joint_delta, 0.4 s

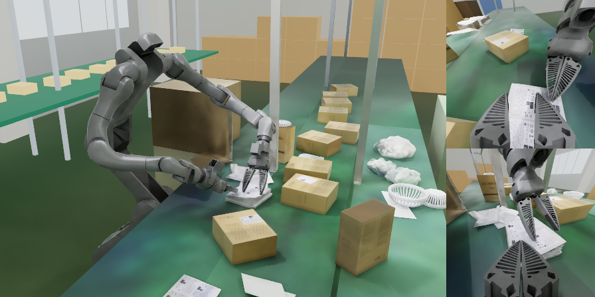R joints -64 -36 -16 -112 9 -21 38, 437 -13 53, 42 74 -53, 87 -49 0, 0. L joints 7 37 61 -75 -14 8 -60, 518 -11 65, 0 -70 -72, -99 7 -7, 73. Camera 986 -1665 893, -33 88 -34, 94 35 0

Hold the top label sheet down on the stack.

R498498502499500496500500 L500497502507501493502501
